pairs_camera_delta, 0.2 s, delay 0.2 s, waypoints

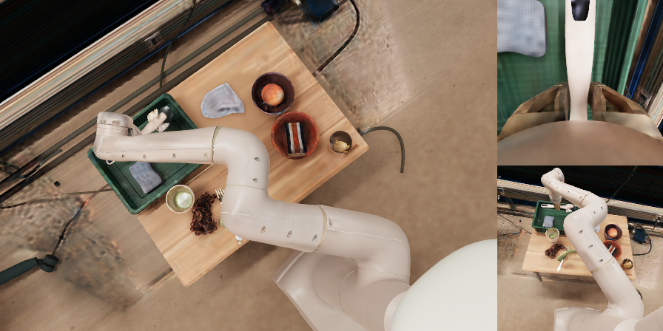R -356 -91 1264, -6 -4 100, -65 -76 -7, 29. Camera 1348, 1 -12 -99

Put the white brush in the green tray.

position x=+2 y=+8 z=+60 rotation rx=-0.1 ry=+0.3 rz=+0.0 grip=-29
